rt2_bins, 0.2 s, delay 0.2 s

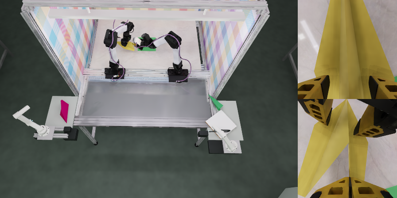R 251 117 120, 37 78 -50, 91 -20 35, 2. L 264 211 118, 6 14 -99, 93 -37 0, 47. Camera -1155 -36 1700, 45 0 -89, 2 -100 0

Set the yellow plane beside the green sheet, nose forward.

0 128 119 129 128 129 122 255 128 130 138 127 127 128 124
